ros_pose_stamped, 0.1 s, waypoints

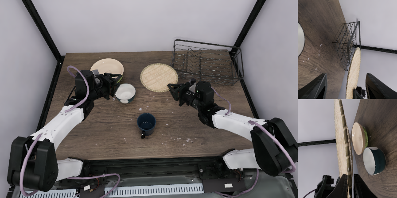R 343 -95 187, 73 65 -23, -19 -13 -97, 6. L 366 142 215, 70 -63 -34, 25 -23 94, 44. Camera -152 34 860, 54 -3 -84, -5 -100 1
right_pose: {position: {x: 0.3431, y: -0.0951, z: 0.1869}, orientation: {x: -0.712, y: 0.331, z: -0.245, w: 0.569}}
right_gripper: {position: 0.0060}
left_pose: {position: {x: 0.3660, y: 0.1421, z: 0.2146}, orientation: {x: 0.748, y: 0.332, z: 0.238, w: 0.524}}
left_gripper: {position: 0.0438}

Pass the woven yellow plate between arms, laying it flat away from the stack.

right_pose: {position: {x: 0.3213, y: -0.1342, z: 0.1769}, orientation: {x: -0.714, y: 0.310, z: -0.235, w: 0.582}}
right_gripper: {position: 0.0000}
left_pose: {position: {x: 0.3773, y: 0.1716, z: 0.1846}, orientation: {x: 0.788, y: 0.369, z: 0.193, w: 0.453}}
left_gripper: {position: 0.0442}
